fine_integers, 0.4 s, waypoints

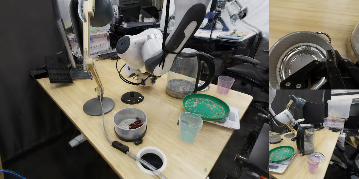R 682 -47 76, 16 -75 -65, -98 -20 -1, 9. Camera 209 526 406, 66 -58 -49, -67 -74 -2
68199,-4683,7587,18942,-15632,8880,927

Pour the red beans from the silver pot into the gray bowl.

68449,-3989,4907,19175,-15370,8920,1
